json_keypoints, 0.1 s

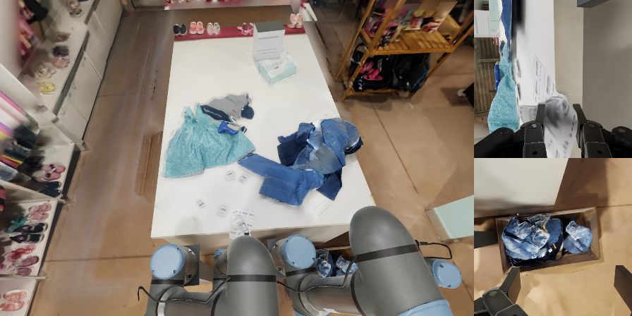R -42 -660 14, 22 -7 -97, -9 -100 5, 87. L 96 -61 9, 94 -7 -35, -34 2 -94, 28. Camera -100 -7 1069, 50 -3 -86, -7 -100 0
{"right": {"points": [-68.8, -652.0, 130.5, -37.8, -607.0, 11.1, -47.0, -713.2, 16.3]}, "left": {"points": [-16.2, -53.5, 50.8, 87.9, -60.8, -13.2, 104.4, -62.0, 31.9]}}

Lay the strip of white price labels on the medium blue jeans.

{"right": {"points": [-69.0, -652.0, 130.3, -38.0, -606.6, 10.9, -47.3, -713.5, 16.2]}, "left": {"points": [-16.1, -53.4, 51.0, 92.8, -61.0, 0.3, 99.7, -61.4, 19.1]}}
